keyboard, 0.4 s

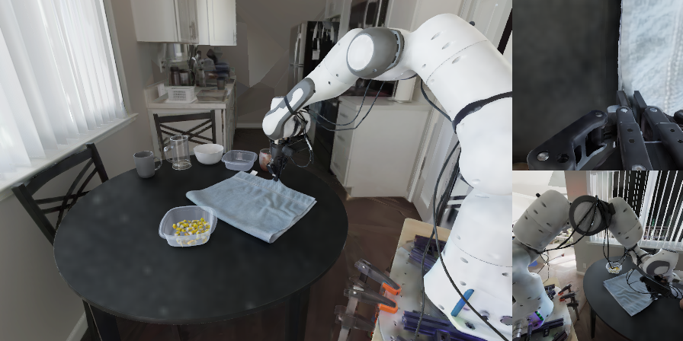R 96 495 1016, -1 100 2, -64 1 -77, 9. Camera 545, 1 41 91, 100 -1 0

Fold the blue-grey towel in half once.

> a11 r31 s13 x9
